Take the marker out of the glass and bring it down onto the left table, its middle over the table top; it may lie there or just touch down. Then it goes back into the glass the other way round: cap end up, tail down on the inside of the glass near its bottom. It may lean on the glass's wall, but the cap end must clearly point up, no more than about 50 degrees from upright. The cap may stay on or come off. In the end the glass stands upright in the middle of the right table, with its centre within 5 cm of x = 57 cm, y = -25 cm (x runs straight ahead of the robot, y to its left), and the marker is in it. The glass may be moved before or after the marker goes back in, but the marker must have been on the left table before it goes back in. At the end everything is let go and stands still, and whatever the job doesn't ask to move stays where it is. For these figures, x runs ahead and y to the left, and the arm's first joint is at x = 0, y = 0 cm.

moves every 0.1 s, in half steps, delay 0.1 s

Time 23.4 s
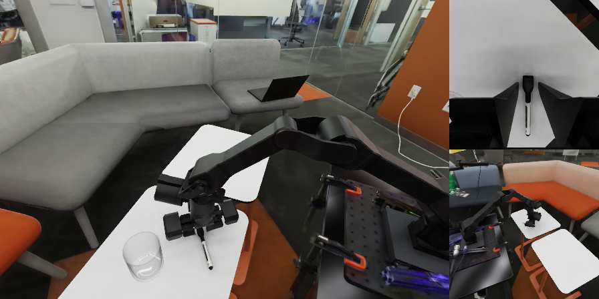C537 R489639341495599517595499533033

R500502500500500500467
R500500500500500500482
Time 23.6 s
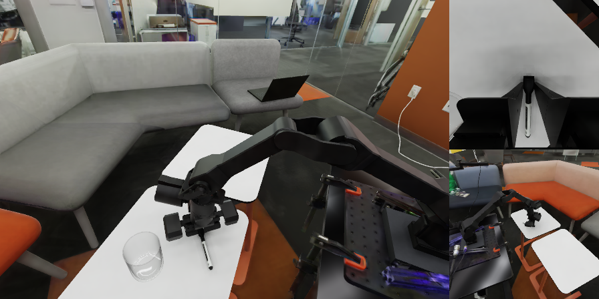C537 R489639341495599517595499533015

R500500500500500500485
R502502501500500500485
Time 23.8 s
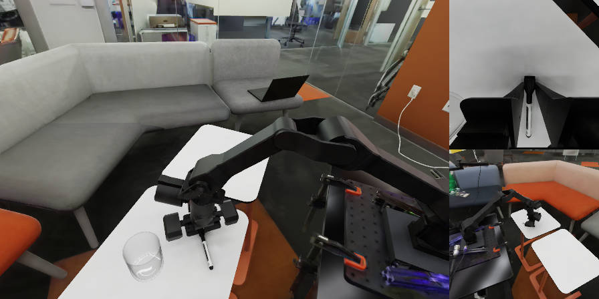C537 R489639341495598517595499533015

R500500500500500500485
R502490501
R500480500
R500474500
